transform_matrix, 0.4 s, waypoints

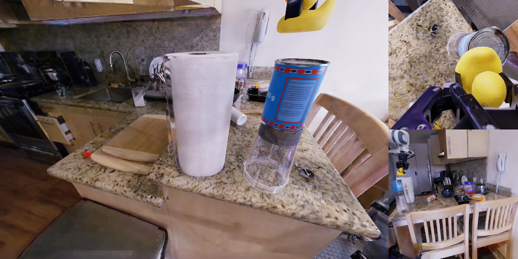R 472 219 334, -21 11 -97, 0 99 12, 49. Camera 328 543 303, 70 -49 -53, -58 -81 -2
matrix: -0.978 0.002 -0.206 0.472 -0.022 0.993 0.113 0.219 0.205 0.115 -0.972 0.334; gripper: 0.049

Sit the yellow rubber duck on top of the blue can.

matrix: -0.976 0.051 -0.210 0.445 0.028 0.993 0.114 0.251 0.214 0.105 -0.971 0.325; gripper: 0.010
